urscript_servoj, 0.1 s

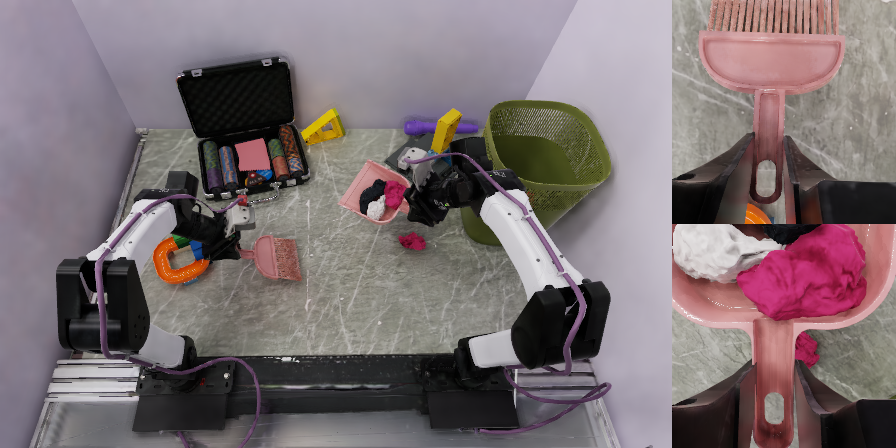R joints 9 79 69 -48 -30 -42, 311 -189 196, 38 56 -73, 85 -52 4, 26. L joints -1 84 56 -53 42 74, 262 209 108, 10 -67 -73, -98 -19 4, 21. Camera -180 9 947, 52 -3 -85, -2 -100 3
servoj([0.1600, 1.3864, 1.2129, -0.8366, -0.5157, -0.7260]) # right
rq_move(179) # right
servoj([-0.0199, 1.4740, 0.9801, -0.9249, 0.7321, 1.2856]) # left
rq_move(194) # left

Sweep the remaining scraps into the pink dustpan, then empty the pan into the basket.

servoj([0.0886, 1.3714, 1.2906, -0.9135, -0.5515, -0.6712]) # right
rq_move(255) # right
servoj([-0.0244, 1.4021, 0.8047, -0.6361, 0.8668, 1.1280]) # left
rq_move(255) # left
